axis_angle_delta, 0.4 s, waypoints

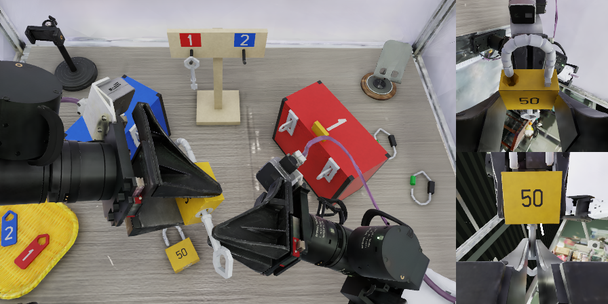R 104 -3 360, 21 89 40, -20 44 -87, 7. L 141 27 367, 24 -84 -49, 18 -46 87, 54. Camera 5 0 720, 48 -2 -88, -1 -100 2

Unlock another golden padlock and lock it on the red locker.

right position: 0.0 0.2 0.5; rotation: 0.76 -0.59 0.27 2.4; gripper: 0.0
left position: 0.1 0.1 0.2; rotation: 0.08 0.08 0.99 0.5; gripper: 1.3
